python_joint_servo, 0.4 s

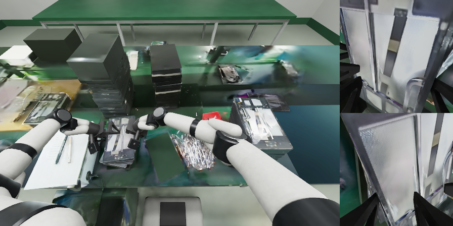R joints -53 -5 -72 -57 -43 -27 -34, 438 222 115, 5 56 -82, 8 82 57, 43. L joints -37 62 -38 -77 -79 -67 4, 420 318 125, 12 -50 -86, -18 84 -51, 88. Camera 115 15 751, 58 0 -81, 0 -100 -1
right.servo_j([-0.926, -0.087, -1.261, -0.995, -0.759, -0.476, -0.591])
right.gripper.move(0.043)
left.servo_j([-0.637, 1.076, -0.662, -1.339, -1.386, -1.175, 0.067])
left.gripper.move(0.088)

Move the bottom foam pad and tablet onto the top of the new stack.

right.servo_j([-0.925, -0.085, -1.256, -0.982, -0.769, -0.491, -0.568])
right.gripper.move(0.042)
left.servo_j([-0.596, 1.086, -0.604, -1.347, -1.425, -1.213, 0.086])
left.gripper.move(0.087)
